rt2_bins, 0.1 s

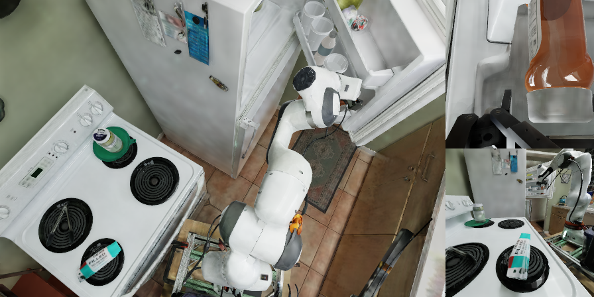R 700 -286 417, 43 -69 -58, 85 52 1, 80. Camera 101 75 1159, 34 8 -94, 23 -97 0

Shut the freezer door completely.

0 127 129 128 128 128 128 21
